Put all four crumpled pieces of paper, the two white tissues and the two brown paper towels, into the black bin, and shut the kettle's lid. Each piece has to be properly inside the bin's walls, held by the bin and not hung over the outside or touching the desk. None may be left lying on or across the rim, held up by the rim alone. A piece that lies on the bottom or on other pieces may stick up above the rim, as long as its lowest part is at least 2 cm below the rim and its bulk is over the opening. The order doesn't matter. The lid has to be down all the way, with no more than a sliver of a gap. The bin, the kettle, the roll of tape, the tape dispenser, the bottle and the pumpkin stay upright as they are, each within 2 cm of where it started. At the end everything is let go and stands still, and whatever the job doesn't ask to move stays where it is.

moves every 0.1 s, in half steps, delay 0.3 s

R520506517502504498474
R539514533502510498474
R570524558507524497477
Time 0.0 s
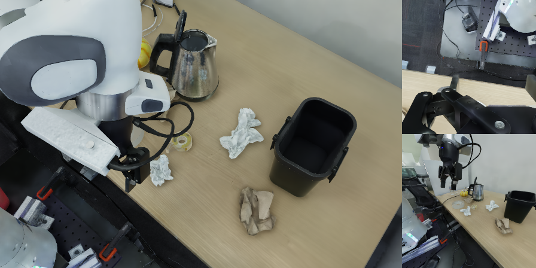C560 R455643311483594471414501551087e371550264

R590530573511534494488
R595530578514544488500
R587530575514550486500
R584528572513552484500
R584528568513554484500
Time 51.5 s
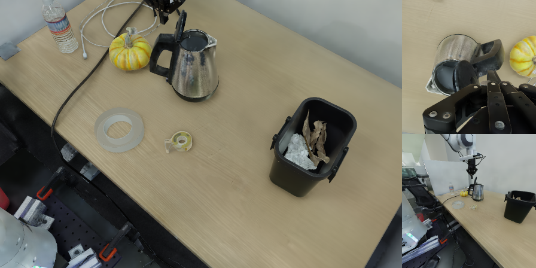C560 R475640412500600501411500546000e409545314

R551534500
R540544502
R532544503
R518532503
R510524504
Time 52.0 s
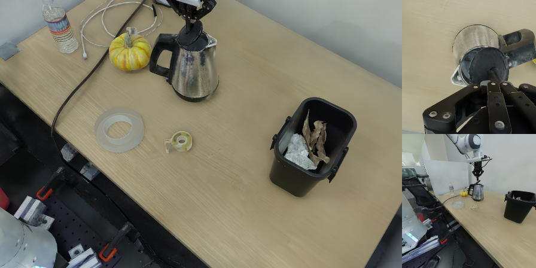C560 R491647411500600500411500546000e416549320

R506520503
R506520503
R504514503
R502506502
R502504502
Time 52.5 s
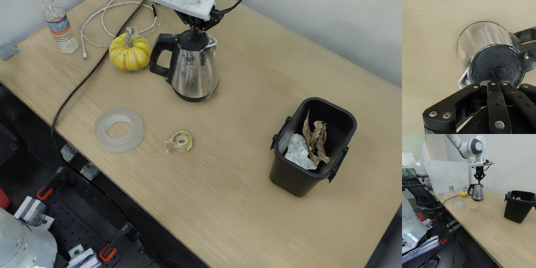C560 R494653412500600500411500546000e419551323

R502504502
R502504502
hold
hold
hold
hold
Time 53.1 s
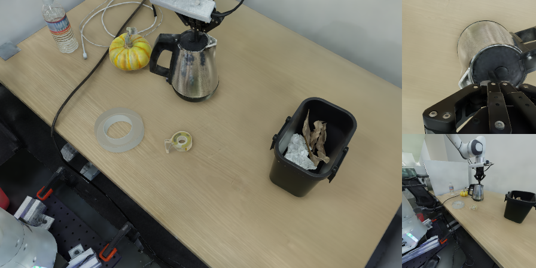C560 R494654412500600500411500546000e419551323

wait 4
R502484500
R502464500
R500432500498500500540
R496412497498500502540
R497428495498500502540
R499452496498500500540
R500482498500500500540
R498490498500500500540
R499496496500500500540
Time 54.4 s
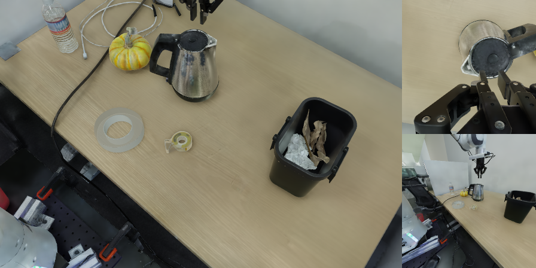C560 R494638412500600500411500545031e417550321

R499496496500500500537
R499494496500500500528
R498494498500500500519
R496496497500500500509
hold
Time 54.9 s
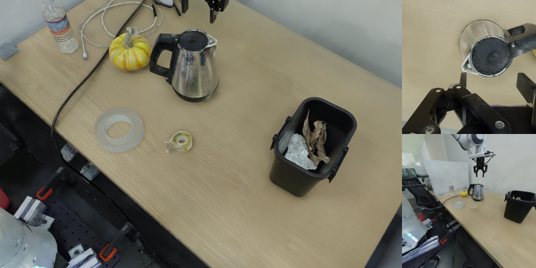C560 R494638412500600500411500545073e417550321

hold
hold
hold
hold
hold
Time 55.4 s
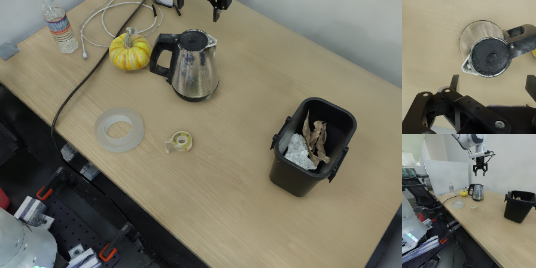C560 R494637412500600500411500545087e417550320

hold
hold
hold
hold
hold
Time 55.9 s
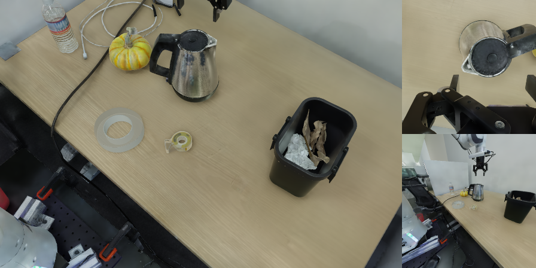C560 R494637412500600500411500545087e417550320

hold
hold
hold
hold
hold
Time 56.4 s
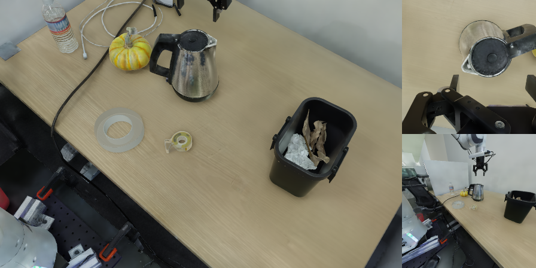C560 R494637412500600500411500545087e417550320

done
